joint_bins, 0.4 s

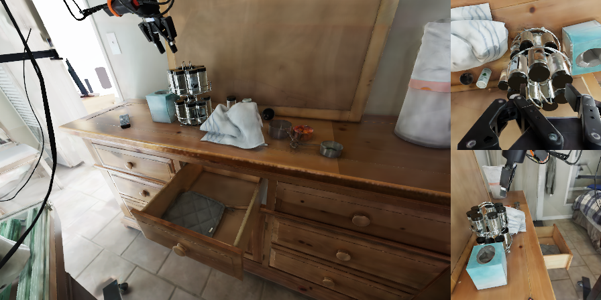R joints -5 2 24 -108 -3 130 3, 624 201 308, 34 10 -93, -29 96 -1, 58. Camera 301 -504 342, 52 67 -53, 76 -64 -7

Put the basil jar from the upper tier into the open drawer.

131 143 128 141 120 109 149 144
